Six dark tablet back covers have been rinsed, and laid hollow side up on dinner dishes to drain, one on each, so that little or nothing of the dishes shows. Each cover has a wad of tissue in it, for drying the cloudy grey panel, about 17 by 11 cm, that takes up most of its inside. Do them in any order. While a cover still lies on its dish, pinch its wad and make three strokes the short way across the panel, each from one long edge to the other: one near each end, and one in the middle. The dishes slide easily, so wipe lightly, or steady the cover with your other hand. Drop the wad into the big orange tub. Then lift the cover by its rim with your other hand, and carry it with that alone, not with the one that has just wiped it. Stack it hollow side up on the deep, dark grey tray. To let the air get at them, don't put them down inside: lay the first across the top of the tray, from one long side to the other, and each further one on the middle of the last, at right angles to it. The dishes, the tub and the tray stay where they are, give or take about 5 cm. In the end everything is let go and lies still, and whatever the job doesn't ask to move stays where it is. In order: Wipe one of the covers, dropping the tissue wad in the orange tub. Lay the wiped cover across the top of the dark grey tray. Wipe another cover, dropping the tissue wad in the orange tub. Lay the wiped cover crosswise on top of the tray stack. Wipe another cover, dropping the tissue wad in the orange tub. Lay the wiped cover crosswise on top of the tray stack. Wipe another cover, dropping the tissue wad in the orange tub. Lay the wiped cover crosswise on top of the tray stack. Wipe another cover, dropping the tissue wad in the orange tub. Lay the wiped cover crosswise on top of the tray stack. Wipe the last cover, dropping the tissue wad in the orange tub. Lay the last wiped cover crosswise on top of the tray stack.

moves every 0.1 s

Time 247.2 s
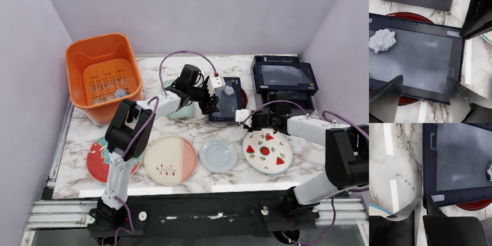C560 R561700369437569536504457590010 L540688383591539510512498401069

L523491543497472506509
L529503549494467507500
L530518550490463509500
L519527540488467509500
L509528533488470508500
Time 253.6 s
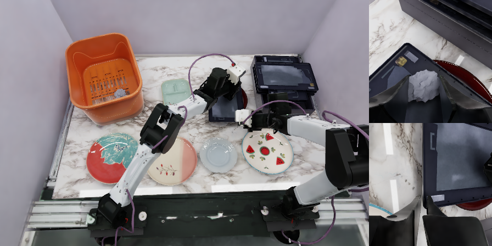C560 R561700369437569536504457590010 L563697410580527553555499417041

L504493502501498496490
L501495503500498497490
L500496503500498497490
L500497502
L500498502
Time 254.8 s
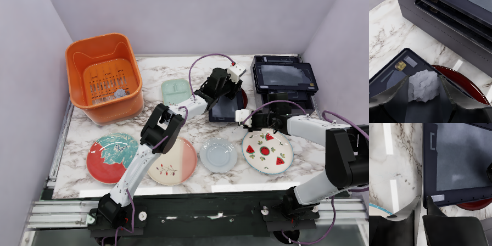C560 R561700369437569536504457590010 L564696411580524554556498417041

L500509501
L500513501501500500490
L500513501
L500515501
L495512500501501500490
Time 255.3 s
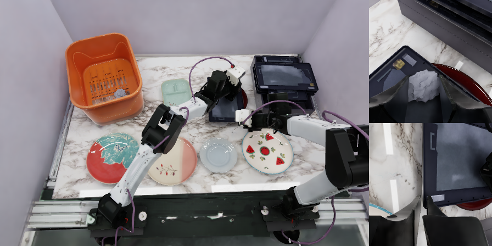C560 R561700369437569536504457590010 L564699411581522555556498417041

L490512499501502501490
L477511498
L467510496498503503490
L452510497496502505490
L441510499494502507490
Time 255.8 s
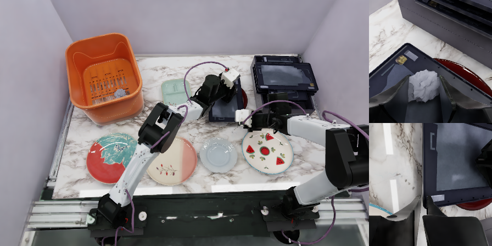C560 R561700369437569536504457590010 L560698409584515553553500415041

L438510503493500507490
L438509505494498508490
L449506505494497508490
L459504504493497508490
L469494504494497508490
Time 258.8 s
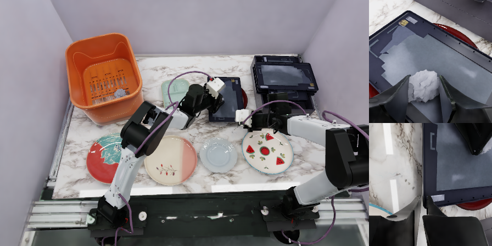C560 R561700369437569536504457590010 L545698395583519553554496416041

L485483496495502508490
L493473492497506507490
L511470482499516505490
L527466473502525502490
L544465466504533500490
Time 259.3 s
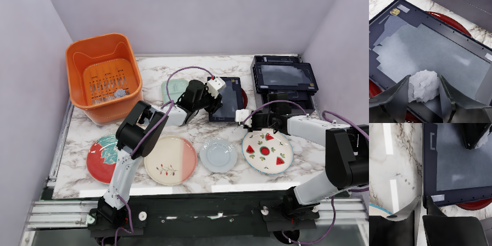C560 R561700369437569536504457590010 L544698391586529543546494412041

L554465462505538498490
L558474463506537497490
L555491465505534498490
L537515474502524500490
L521527484500515501490
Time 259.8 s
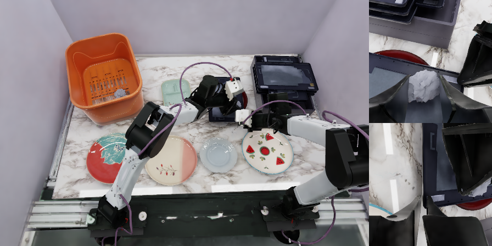C560 R561700369437569536504457590010 L562694381596524513513498401041

L508524492500508501490
L505513498502505499490
L505507499503504499490
L504512498502504500490
L497512497502504501490
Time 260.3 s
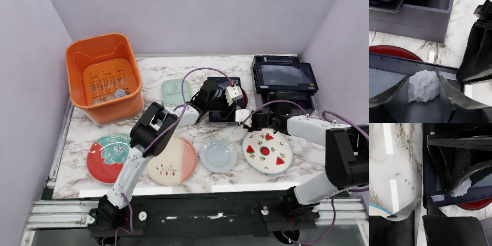C560 R561700369437569536504457590010 L563699380597522509510498400041

L491511497501504502490
L478510496501504502490
L466510494500504503490
L452509493498504504490
L440509495494503506490
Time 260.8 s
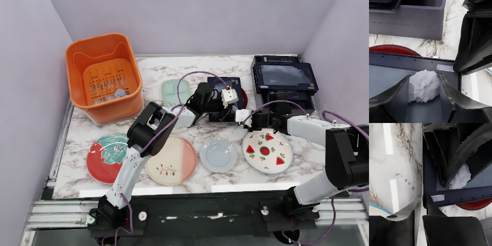C560 R561700369437569536504457590010 L558698378598518507506504400041

L438509498493501506490
L442508500493500506490
L455506499493499506490
L466503499493499506490
L477495498494499506490
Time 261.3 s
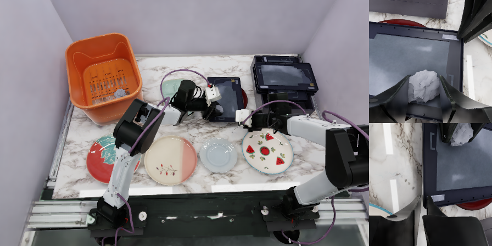C560 R561700369437569536504457590010 L543698380598521507507500400041

L483486497494500505490
L486482497496500504490
L490478498499500503490
L493478499
L495478500
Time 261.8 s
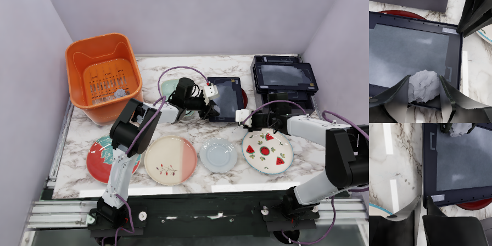C560 R561700369437569536504457590010 L540698379597525507508495400041

L496478500
L496479501
L496478501503501499490
L496478501503501499490
L497479501503501499490
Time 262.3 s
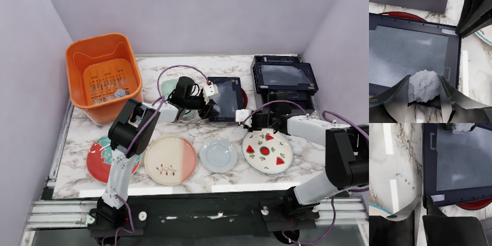C560 R561700369437569536504457590010 L540696379596525507508496400041

L498485501
L499494500
L500502499
L501504499
L501502499
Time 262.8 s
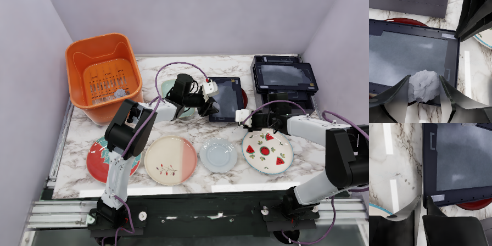C560 R561700369437569536504457590010 L539692379597525507508498400041

L502502500
L501502501
L501502501
L501502501
L501502502
L501502502
L501502501
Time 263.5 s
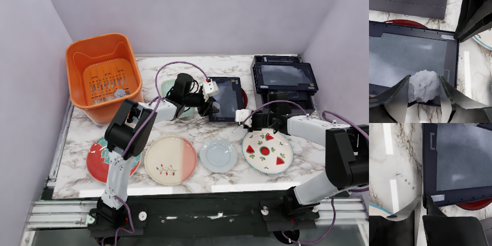C560 R561700369437569536504457590010 L539692379597524506507498400041

L501503501
L500504500
L500504500
L500504500
L500502500
hold
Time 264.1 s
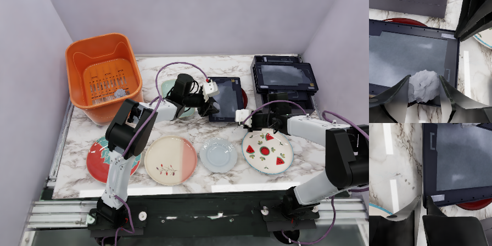C560 R561700369437569536504457590010 L539693379597525506507498400040

hold
hold
R500500500500500500514 L500494500
R500500500500500500508 L500488500
R500499500500500500507 L492473501500496500490
R499496502 L484458502500493500490
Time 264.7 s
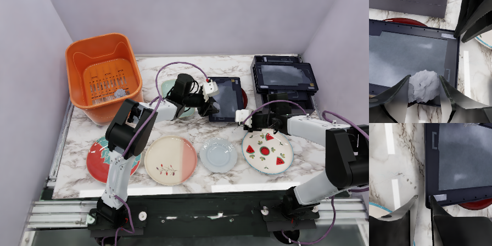C560 R562701369437570535505458591018 L539692379597525506507497400040

R499486502 L463440504500484501490
R499476502 L444424507501476501490
R498466502502501501500 L423422508500468501490
R496457506503502501500 L412430509498463502490
R489460516505509501500 L406451509494459503490
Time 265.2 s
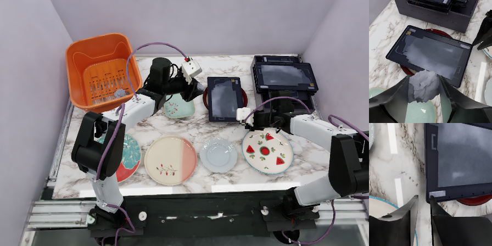C560 R562695368438571535507460592018 L517663385591522536536503407040

R483469521504516501500 L404469508491457503490
R474480528503528501500 L404489506489456503490
R468482537504537502500 L402503506489456502490
R465480549506547503500 L402510506490456502490
R466481557507553504500 L401512506491456501490
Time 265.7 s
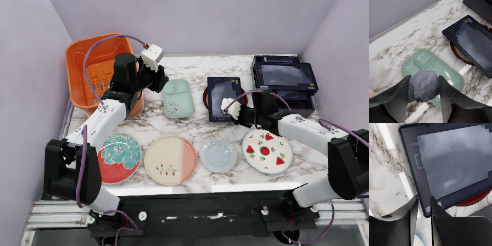C560 R553694372455575548533464587018 L483655391562527574577499436040

R466478562508558504500 L402509506493456501490
R468476561510560505500 L403507505494456500490
R469475557510561505500 L409504503495459500490
R472479551509561505500 L415504501496461500490
R477487543507559504500 L434502499497469500490
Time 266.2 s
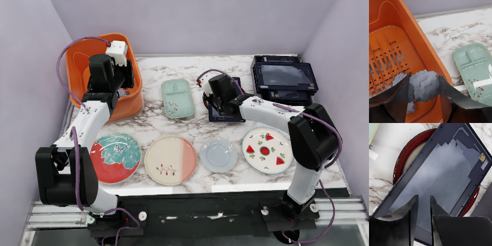C560 R538691391493573568578461549018 L449657396520532592598498479040

R480494536506557503500 L450499499498475500490
R487502526504550501500 L470497499499484500526
R492506518504543500500 L483496499500490500526
R500504507503530498500 L490497499500494500521
R504500500503520497500 L493499499500495500500
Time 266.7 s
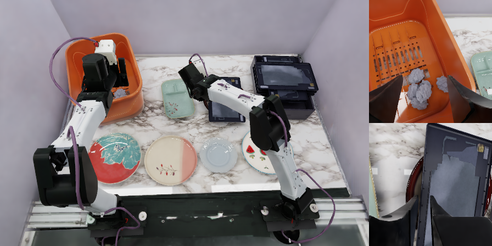C560 R531696402526572564593463504018 L441657397508533594600497493065

R505494497503512497500 L493499499500496500500
R501489499505507498500 L494499499500496500500
R497488502505504499500 L495499499500496500500
R496490503505502499500 L496499499
R494489504505501499500 L498499499
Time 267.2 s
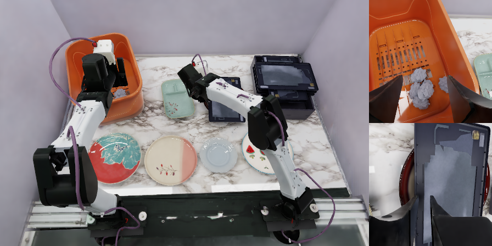C560 R533696400531573561593462498018 L439657397504533594600497497065

R494489505506501499500
R494490505505500499500
R496495503504500499500 L501498499
R498498502 L501498500
R500500503 L501498500
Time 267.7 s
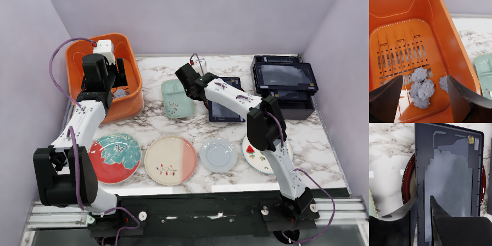C560 R532693400533570564592461495018 L439657397503533594600497498065

R499501503 L501498500
R499501502 L501498500
L501498500
L501498500
L501498500
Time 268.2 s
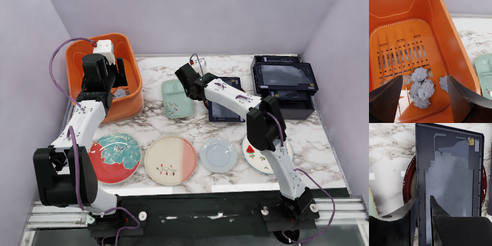C560 R531693401533569565592462495018 L439657397503533594600497498065

L501498500
L501498500
L501498500
R501503499 L501498500
R500505498 L501498500
R499510498
R499515497
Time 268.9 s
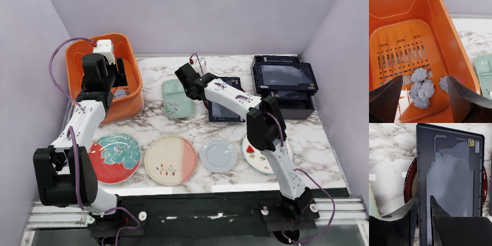C560 R531693401532569565592462494018 L439657397503533594600497498065

R499520497
R500522496
R500521496
R500518496
R500515496
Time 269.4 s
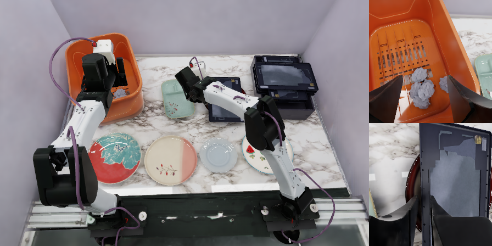C560 R531698401532569565592462494018 L439657397503533594600497498065

R499514497
R500513496
R500512496
R501511495
R501510495
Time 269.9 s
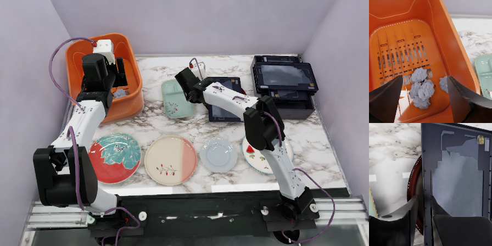C560 R531699402532568566593463494018 L439657397503533594600497498065

R501510495
R501509495
R500508496
R500506497
R499503498
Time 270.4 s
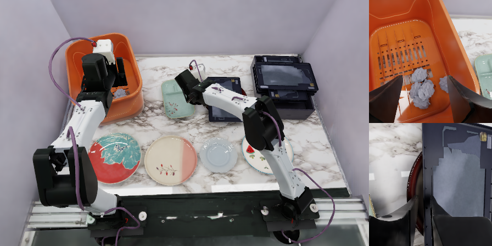C560 R531700401533569565592461495018 L439657397503533594600497498065

R499502498
R499502499
R500502499
R500502499
R500502499
R500502499
R500502499
R500502499
R500502499
R500502499
R500502499499499500482
R500502499499499500482
R498502499499499501488
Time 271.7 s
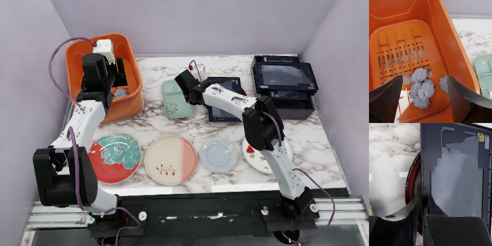C560 R531700401534568565591460495013 L439657397503533594600497498065

R498503499499499502488
R498503499499500502488
R498498499
R499492499
R499481499
R499470499
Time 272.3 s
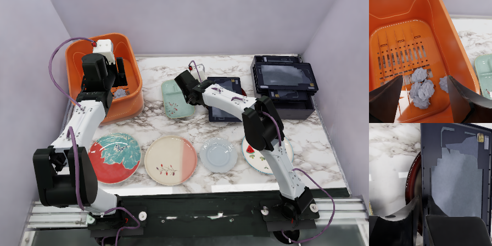C560 R531700401534568565591459495012 L439657397503533594600497498065

R499459499
R499449500
R500447502502501502489
R500450503504502502491
R501458504504502502492
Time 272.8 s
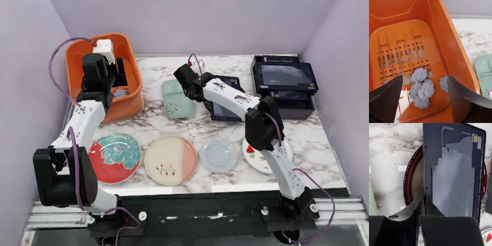C560 R531694399533572561591459499007 L439657397503533594600497498065

R500464505505502502493
R500468506506502503493
R500470506506502503494
R500471506507502503494
R500471506507502503494
R500471506507502503494
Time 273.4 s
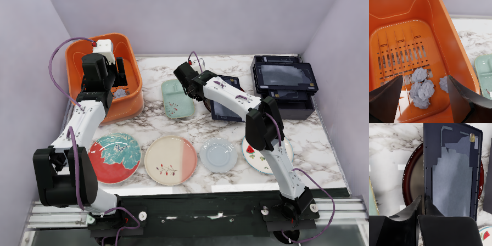C560 R531692399533572561591459500007 L439657397503533594600497498065

R500472506506502503494
R500474506506502503494
R500478506506502502494
R502484503504501500494
R504488502503500498494
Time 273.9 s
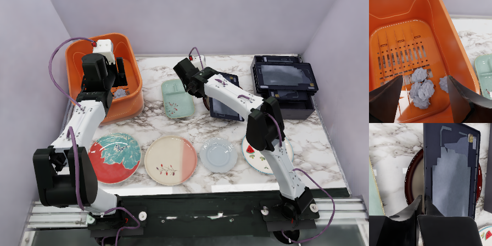C560 R530687400531571563593463496006 L439657397503533594600497498065

R504491502502500498494
R504494502502500497494
R504498502501500497494
R504500502501500497494
R503501501
